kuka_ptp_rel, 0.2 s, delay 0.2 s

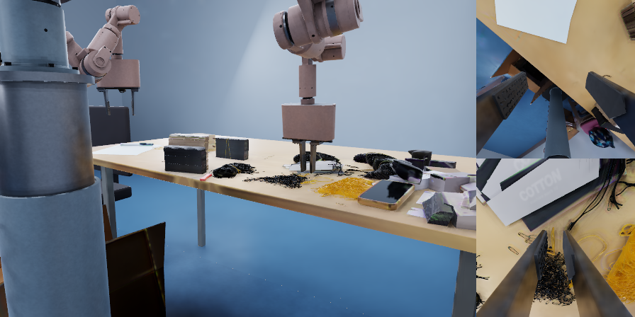R joints -38 91 75 -40 10 85 9, 597 -246 25, 11 0 -99, 2 -100 0, 20. L joints -129 -106 84 -103 25 139 -30, 433 425 175, 3 1 -100, 69 -72 1, 82. Camera -251 -643 216, 78 60 -18, 61 -79 0

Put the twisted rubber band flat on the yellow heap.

R: PTP_REL {A1 -0.22, A2 0.10, A3 -0.06, A4 0.23, A5 -0.07, A6 -0.48, A7 0.08}
R: GRIP(20.8)
